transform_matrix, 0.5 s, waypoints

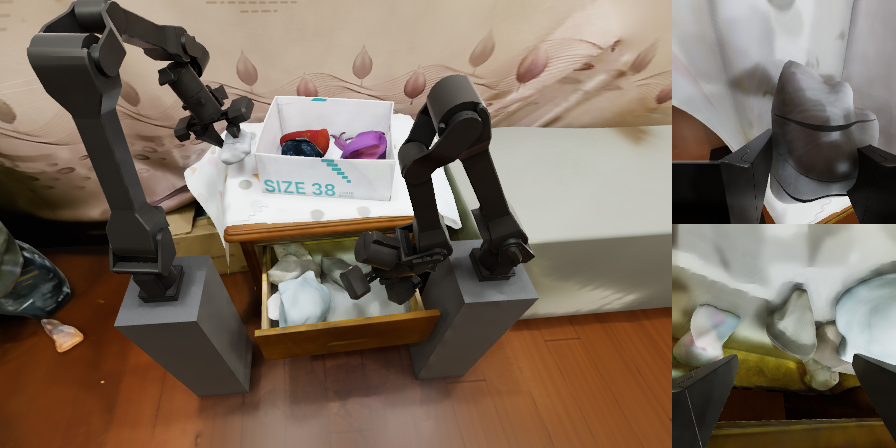R 82 -81 137, 42 38 -82, -56 83 9, 85. L 336 212 313, 1 -36 -93, -12 -93 36, 36. Camera -339 19 810, 64 -5 -77, -7 -100 1
right matrix: -0.714 -0.558 0.424 0.082 -0.421 0.825 0.376 -0.081 -0.560 0.090 -0.824 0.137; gripper: 0.085
left matrix: 0.993 -0.118 0.009 0.336 -0.107 -0.926 -0.362 0.212 0.051 0.359 -0.932 0.313; gripper: 0.036

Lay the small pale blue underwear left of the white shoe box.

right matrix: -0.713 -0.556 0.428 0.081 -0.419 0.827 0.376 -0.082 -0.563 0.089 -0.822 0.136; gripper: 0.086
left matrix: 0.992 -0.124 0.010 0.347 -0.112 -0.925 -0.363 0.206 0.054 0.359 -0.932 0.286; gripper: 0.000
